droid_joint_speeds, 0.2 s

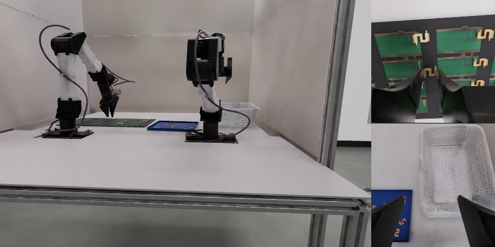R joints -11 34 47 -38 -6 -2, 233 -332 236, 90 -7 -43, -8 -100 0, 94. L joints -7 92 54 -21 -1 -2, 349 267 43, 50 -3 -86, -7 -100 0, 27. Camera -890 -273 226, 98 8 -18, 8 -100 0

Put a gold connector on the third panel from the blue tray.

[0.00, 0.00, 0.00, 0.00, 0.00, 0.00, 0.01, 0.05, 0.02, -0.02, 0.04, 0.00, -0.02, 0.79]
